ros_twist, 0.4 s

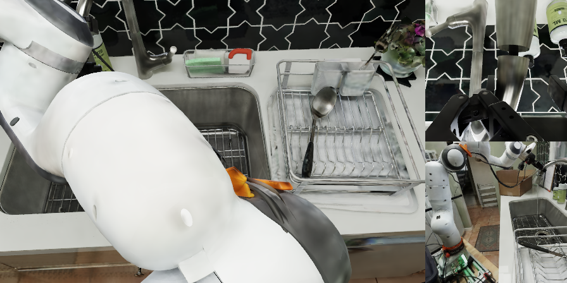R 732 -243 315, 47 -53 -70, 74 67 0, 64. Camera 129 -10 764, 36 -40 -84, -75 -66 -1

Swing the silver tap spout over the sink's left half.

twist: {linear: {x: 0.058, y: 0.016, z: -0.001}, angular: {x: -0.01, y: -0.01, z: -0.10}}
gripper: {position: 0.064}
